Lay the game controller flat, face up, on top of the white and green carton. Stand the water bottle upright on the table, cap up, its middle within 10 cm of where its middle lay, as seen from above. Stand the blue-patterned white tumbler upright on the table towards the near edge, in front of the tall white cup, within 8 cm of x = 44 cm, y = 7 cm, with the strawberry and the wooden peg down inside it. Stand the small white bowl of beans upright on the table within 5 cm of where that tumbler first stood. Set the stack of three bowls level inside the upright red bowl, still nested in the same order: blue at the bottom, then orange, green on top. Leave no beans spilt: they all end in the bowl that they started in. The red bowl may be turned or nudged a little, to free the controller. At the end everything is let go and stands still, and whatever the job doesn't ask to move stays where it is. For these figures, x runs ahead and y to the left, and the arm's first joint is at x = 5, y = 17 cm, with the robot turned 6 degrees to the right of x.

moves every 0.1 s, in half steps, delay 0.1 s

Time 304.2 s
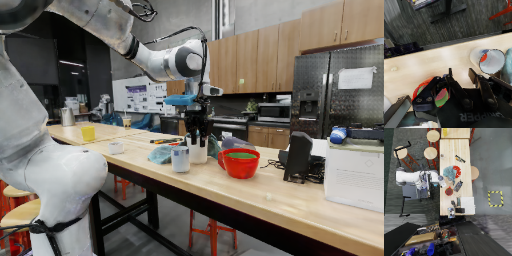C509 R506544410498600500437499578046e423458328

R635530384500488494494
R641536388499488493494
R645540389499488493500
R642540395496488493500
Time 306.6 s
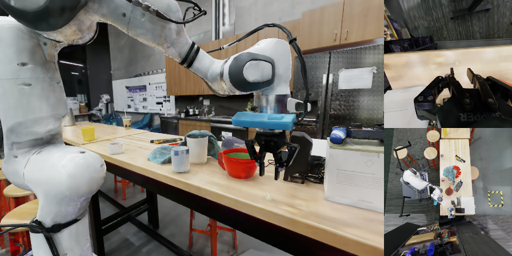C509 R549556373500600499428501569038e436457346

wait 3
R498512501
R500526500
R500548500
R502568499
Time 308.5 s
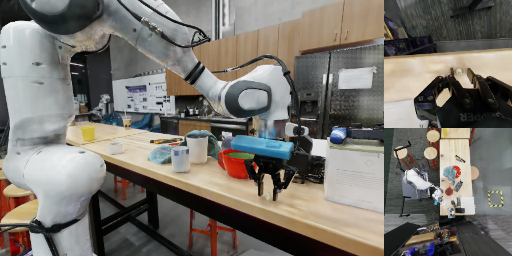C509 R548571372500600500428500570038e440458354

R504500502
R503498503
R504498505
R503496503
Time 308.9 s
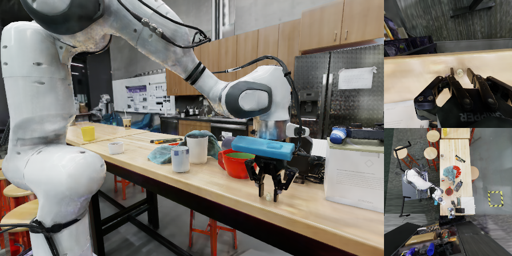C509 R548571372500600500428500569038e440458354

hold
hold
hold
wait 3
R497500500501500502462
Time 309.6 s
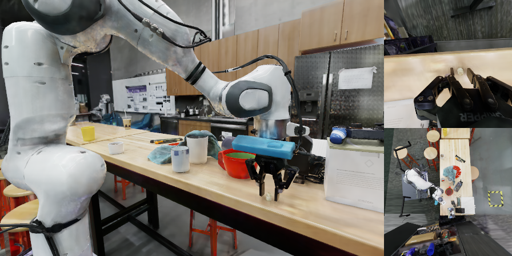C509 R549571372501600500428501569038e440458355

R497500500501500502462
R497500500501500502466
R497500500501500502475
R497500500501500502484
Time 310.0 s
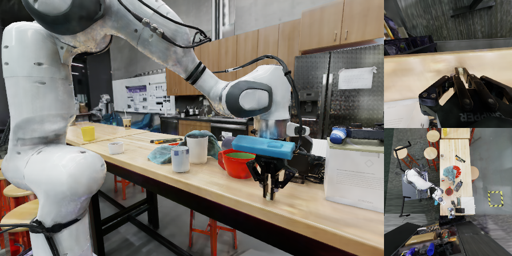C509 R549571372501600500428500570012e440458355

R497500500498500501489
R497500500498500501489
R497500500498500501489
hold
hold
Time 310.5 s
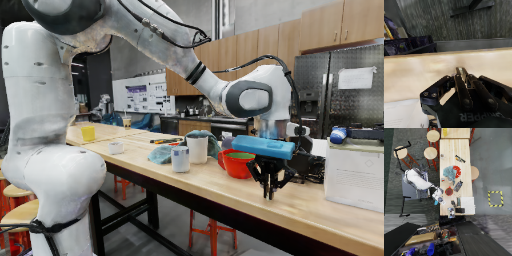C509 R549571373500600500428500570012e440458355

hold
hold
R500482500
R500464500
R500436500
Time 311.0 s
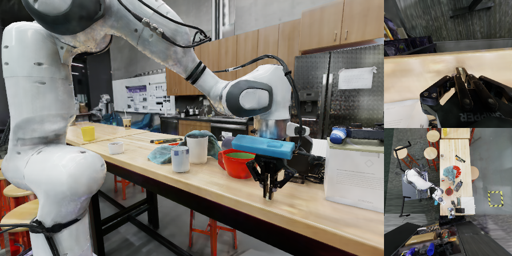C509 R549570372499600499428500569012e440458354

R500412503
R497412505
R494422505506502498490
R493450504506502498490
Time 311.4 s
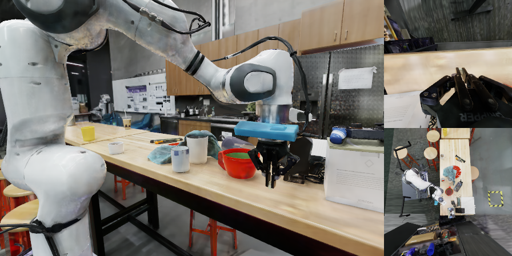C509 R550559372499600498427500569012e438457351

R491472502
R491488502
R491494502
R494496502
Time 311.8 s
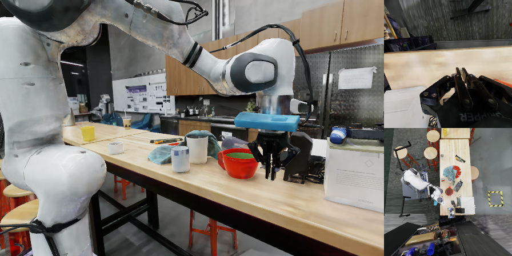C509 R549556372499600500427499568012e437457348

R494496502
R494496502
R494498502
R493500501
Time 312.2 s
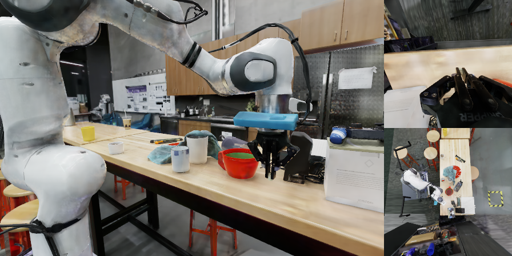C509 R549555373500600499428500569012e436457347

R494502500
hold
hold
hold
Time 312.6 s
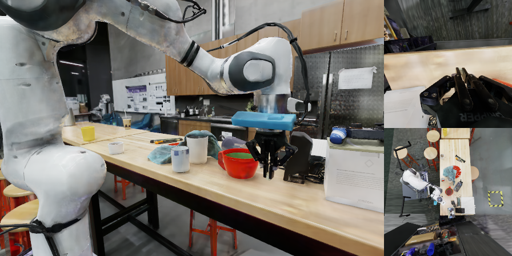C509 R548555373499600501428499569012e436457345

R504502499
R504500499
R504500499
R504500499
R504502499
R494492508
R483484520
R460468539
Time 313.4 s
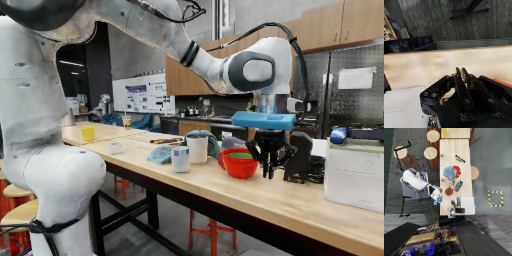C509 R548555373500600499428500569012e435457344

R437454556
R409434572
R390420584
R375410594
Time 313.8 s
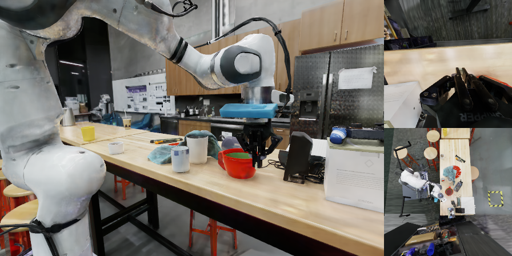C509 R539548384501600498428502569012e430457339

R366406596
R363408596
R365412594
R368414595
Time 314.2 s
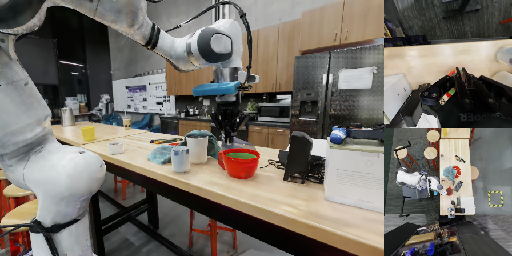C509 R521532400502600500428501569012e423458330

R369418596
R370418601500500506490
R374418602499502508490
R386438598501502510490
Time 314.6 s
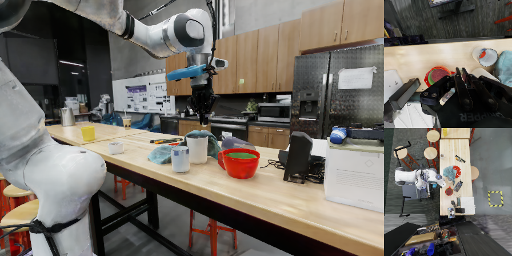C509 R503520414504600500428503570012e419459327

R396460591501500510490
R413514577501500510490
R426556564498500510490
R444608548498500510490
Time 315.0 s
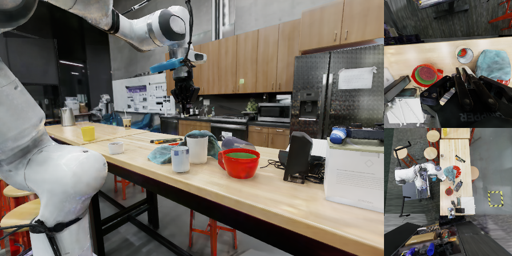C509 R489516426504600500428503570012e418458328

R459644541499500508490
R471660530502500509490
R479662521502500509490
R483644514502500509490
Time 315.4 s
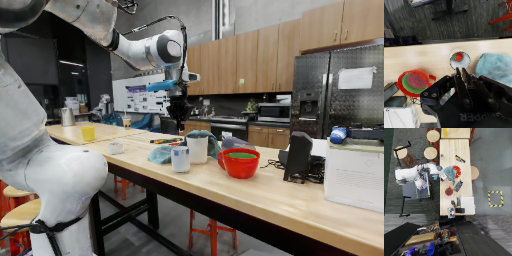C509 R485536430503600499428503569012e419458330

R491626508504500507490
R495594507504502507490
R497570505502502506490
R498544507
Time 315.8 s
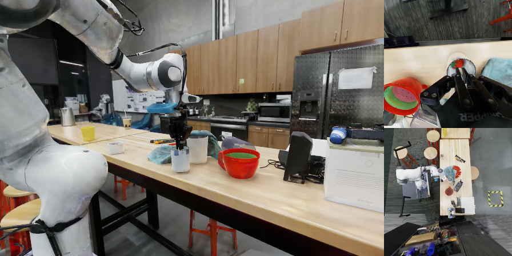C509 R484552430502600499428502569012e420457332

R500530506
R501520507
R502516506
R502514506
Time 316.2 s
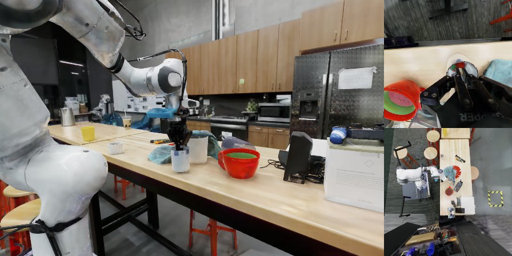C509 R484554430502600499428502569012e420457333

R501514504
R500514506501500504514
R500512506501500504512
R497508508501500504512
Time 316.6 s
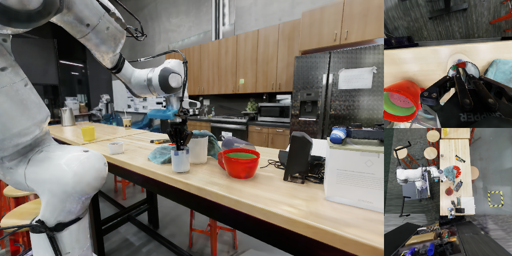C509 R484555430502600499429502570020e421457333

R495504507
R495500507
R498496504
R500494503
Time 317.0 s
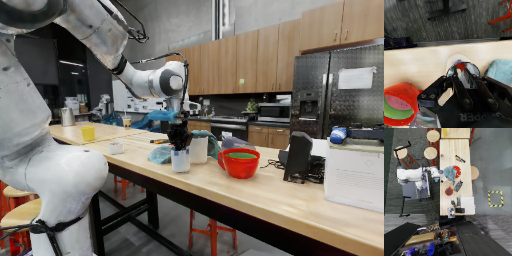C509 R484556431500600499429500570024e421457334

R501494502
R501494502
R502496499
hold
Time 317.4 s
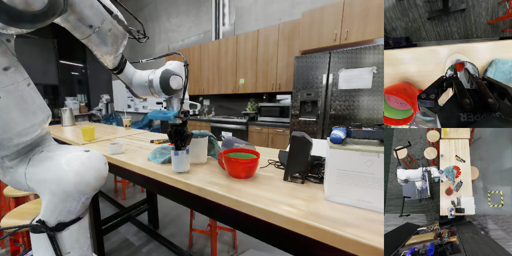C509 R484556431500600500429500570024e422457334

hold
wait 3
R499482498
R499466498
R497432497
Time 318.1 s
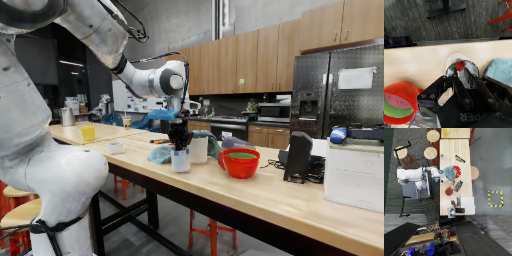C509 R484554431500600500428500570024e421457333

R495406497
R502374509497494500500
R511354519493490498500
R537364553485476495506
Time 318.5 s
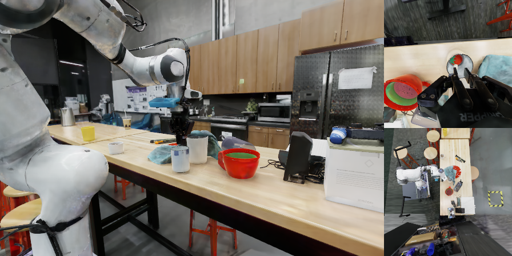C509 R486539432500600500427500568024e422457334

R559382581477466491506
R589426616466456487520
R612466641457450484515
R630502655450446482524
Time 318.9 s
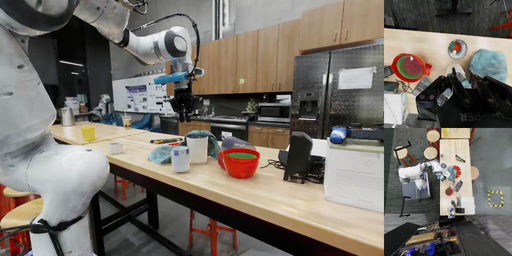C509 R493522444505600493415508552037e426457348

R639524660449444480517
R641536658449444480520
R641538656452444481512
R637544651453446482524
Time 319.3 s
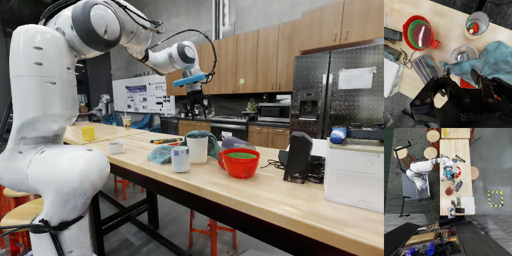C509 R510527466518596476405523521063e433463380

R637548648455446481516
R630558636459450483518
R625564627466454482511
R604560606476466484500
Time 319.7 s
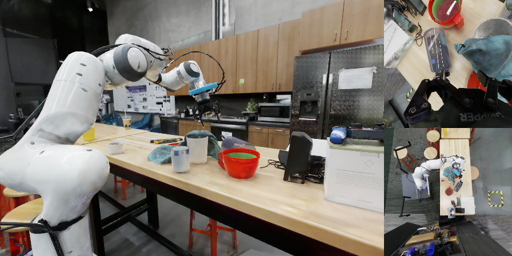C509 R525539484531588464405529489084e441481405

R584552586484474485500e563656586
R558538553491486489500
R539534527493492492500
R529520509
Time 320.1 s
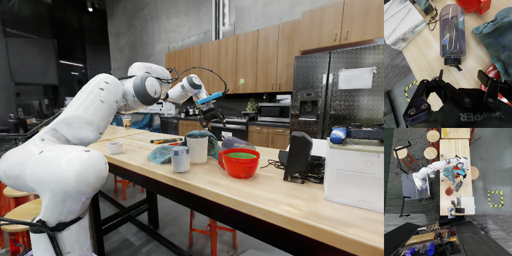C509 R533548495540584462409533476084e446497416

R523508502
R520500499
R517498498
R516500497
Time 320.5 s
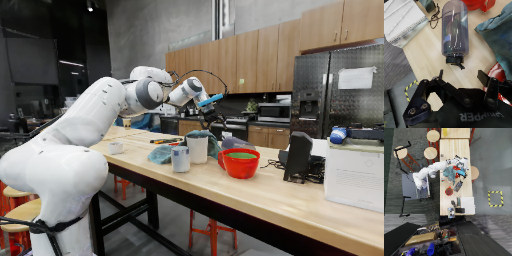C509 R534548496541583462409533475084e447500417

R515504495
R515506495
R510504497
R504502499
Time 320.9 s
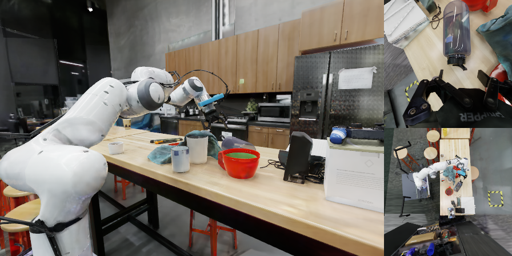C509 R536549495541583462409534475084e448501417

hold
R495498504
R496498501
hold
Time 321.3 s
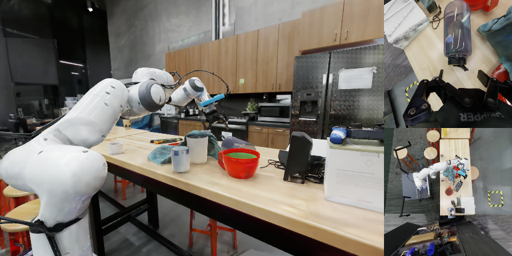C509 R536548495541583462409534475084e449501417

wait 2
R505514493
R511528485
R522550473
R532566467
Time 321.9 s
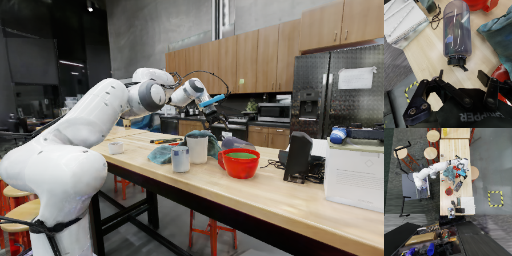C509 R537551494541582461409534475083e449501417

R534566463
R530556461
R521540466
R513526473
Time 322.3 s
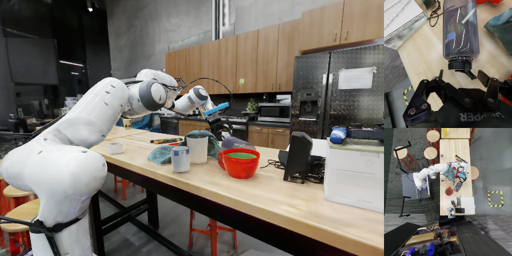C509 R542562491541582460409534475083e450500416

R504512480
R500502484
R500496487
R499494490
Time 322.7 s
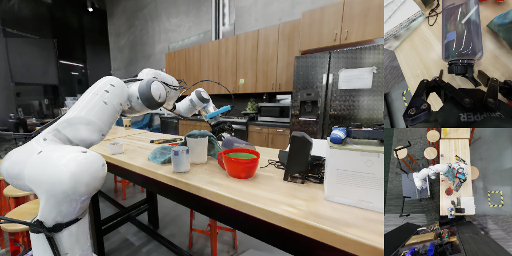C509 R543564489541582460409533475083e450499415

R499494490
R499496493
R498500489
R495506485
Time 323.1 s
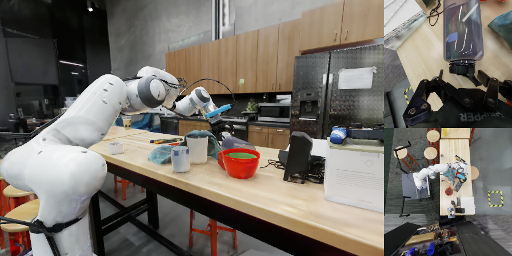C509 R543561490542583463409535476083e450497415

R494512487
R495514491
R497512497
R500506500
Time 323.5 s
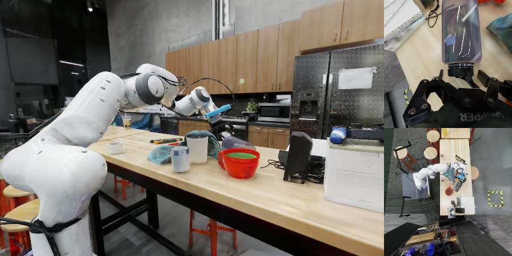C509 R542563488541583462409534476083e449495414

hold
R503498503
R503498503
R503498503
R503498503
R503498503
R501498504
R501498504
hold
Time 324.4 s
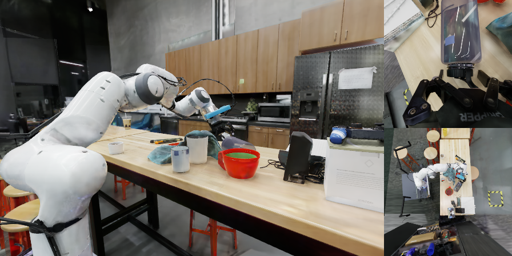C509 R542563488541583462409534476083e449495414

hold
hold
R500504500
R500504500
R500504500500500500460
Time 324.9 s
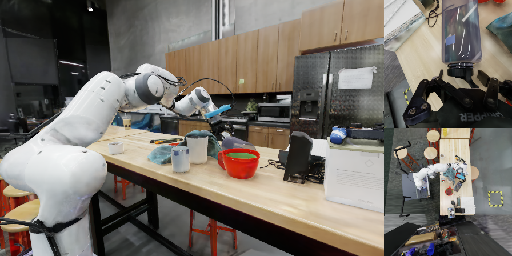C509 R543562488542583462409534476083e449495414

R500504500500500500460
R500504500500500500460
R500504500500500500460
R500504500500500500460
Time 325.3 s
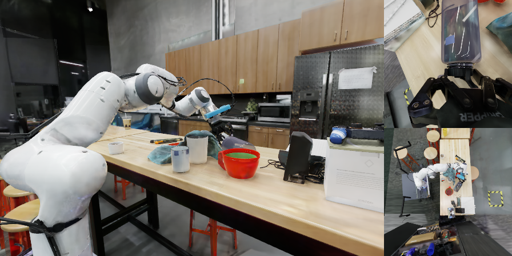C509 R543563488542583462409534476065e449495414

R500504500500500500460
R500504500500500500460
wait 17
R500488500507500502490
R500474500512500505490
R500448500529500509490
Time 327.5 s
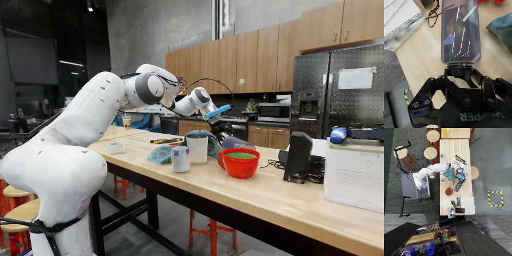C509 R543563488542583462409535476065e449494413

R500422500544498515490
R498390491562500520490
R490362482573498524490
R484356472583496526490
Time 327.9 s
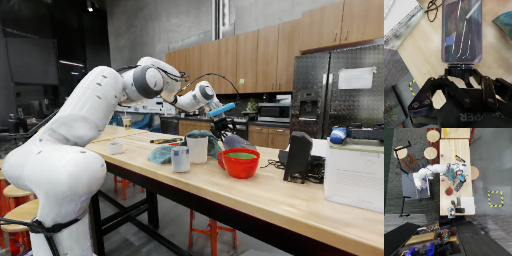C509 R547556490536592483407534486064e450486405

R479364463587494528490
R475380453589492527490
R474394448589492527490
R474408446587494525490
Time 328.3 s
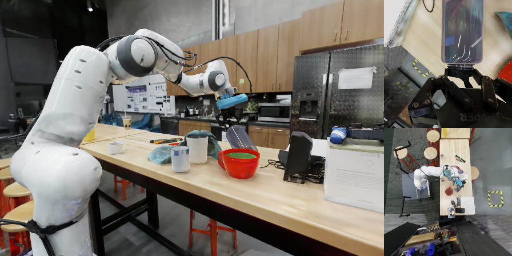C509 R550540486523594525403524499064e449471388

R474416446585494522490
R476426444578494517490
R476434444571494515490
R472428455557494512490
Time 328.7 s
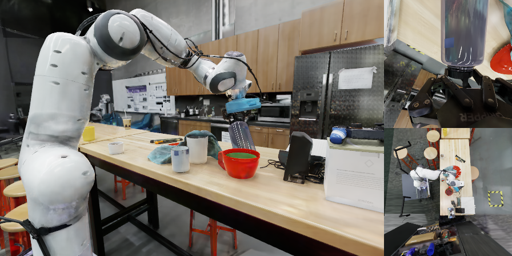C509 R553532479513578561401511507064e446464375

R472420464545494509490
R466420482531494505490
R462418496521492503490
R461422504516490500490
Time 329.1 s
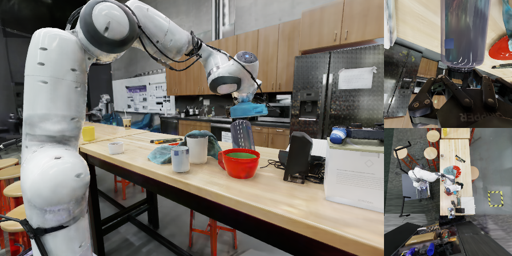C509 R553528473511568572401505511064e445462371

R466426506513490497490
R470432505512490495490
R473436502510490497490
R473438502510490497490
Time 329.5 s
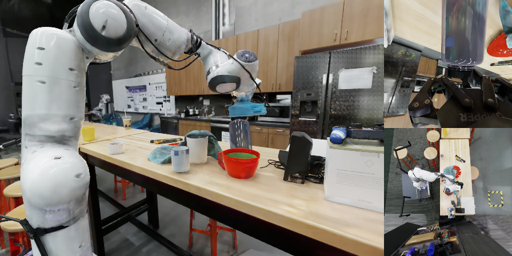C509 R552527474510567573401504511063e444461370

R473438502510490497490
R479442500509492495490
R486456499506496495490
R493478498
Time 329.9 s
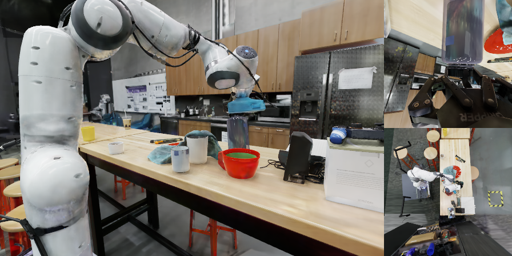C509 R549519474509564576400505507063e442460368

hold
R503510500
R504514502
R505508503
